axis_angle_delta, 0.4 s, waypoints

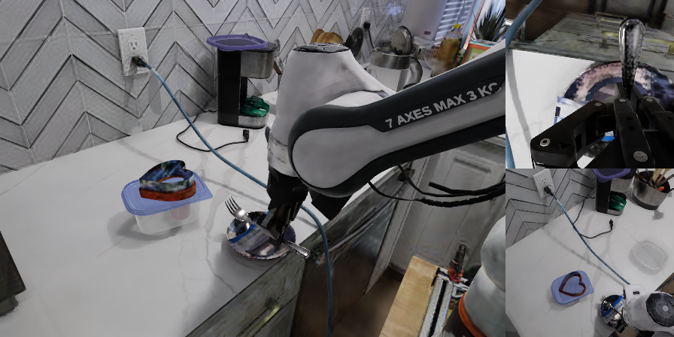R 357 115 41, 7 1 -100, -3 100 1, 8. Camera 143 513 470, 48 -70 -53, -80 -60 5

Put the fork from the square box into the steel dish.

position: -0.1 -0.3 -0.4; rotation: 0.01 -0.89 0.46 0.9; gripper: 2.1
